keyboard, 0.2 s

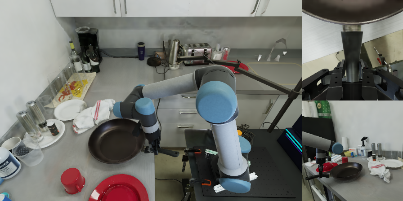R 29 729 510, 20 98 -8, 35 0 94, 26. Camera 801, 0 62 78, 100 0 0

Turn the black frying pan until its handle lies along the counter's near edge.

> d5 f1 w11 q3 x26
